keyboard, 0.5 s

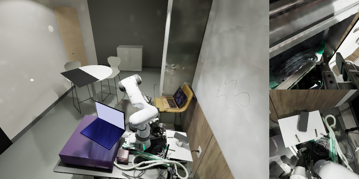R 256 1012 805, 51 65 -56, 83 -54 13, 21. Camera 1091, 0 51 86, 100 0 0

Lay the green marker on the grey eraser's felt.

> d1 f9 s12 e4 l2
